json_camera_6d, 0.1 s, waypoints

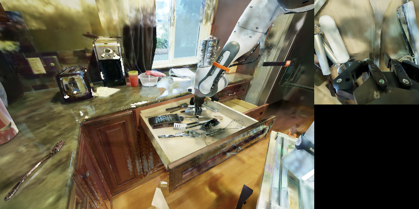R 285 78 843, 4 86 51, -13 51 -85, 33. Camera 336, -3 -88 -48
{"arm": {"position": [0.285, 0.078, 0.843], "rotation": [0.991, 0.030, -0.131, -0.128, 0.507, -0.853], "gripper": 0.033}}

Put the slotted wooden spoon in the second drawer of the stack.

{"arm": {"position": [0.286, 0.081, 0.851], "rotation": [0.992, 0.035, -0.123, -0.123, 0.522, -0.844], "gripper": 0.033}}
